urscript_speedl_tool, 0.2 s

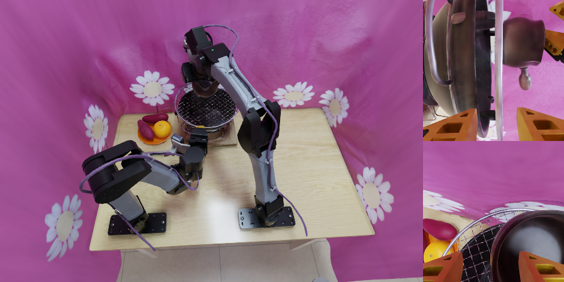R -65 577 675, -31 76 57, 92 8 39, 40. L -33 676 485, 9 5 99, 1 -100 4, 26. Camera 848, 1 84 55, 100 -1 0

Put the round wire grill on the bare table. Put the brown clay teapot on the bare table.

speedl(in_tool([-0.001, 0.001, 0.013, 0.00, 0.00, 0.00]), a=5) # right
rq_move(148) # right
speedl(in_tool([-0.002, 0.003, 0.009, 0.00, 0.00, 0.00]), a=5) # left
rq_move(186) # left
